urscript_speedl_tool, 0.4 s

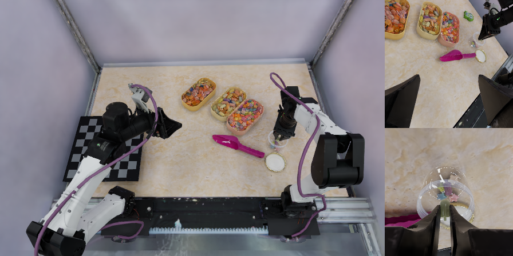R 329 882 449, 10 97 21, 92 -2 -39, 13. L -102 679 412, 73 29 62, 67 -47 -57, 86. Camera 953, -3 87 49, 100 4 0

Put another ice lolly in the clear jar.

speedl(in_tool([-0.002, -0.001, 0.015, 0.00, 0.01, 0.00]), a=5) # right
rq_move(179) # right
speedl(in_tool([0.000, 0.000, 0.000, 0.00, 0.00, 0.00]), a=5) # left
rq_move(0) # left
